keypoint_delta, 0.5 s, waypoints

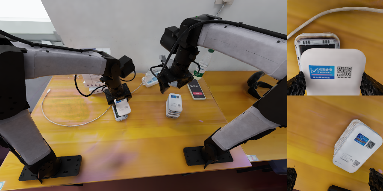R 138 375 344, -5 100 0, 91 5 41, 85. L -85 489 342, 9 99 7, 92 -11 37, 63. Camera 553, 4 78 62, 100 -6 0

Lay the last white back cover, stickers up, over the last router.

R499500502509506498521494495 L497515497473511479484492483
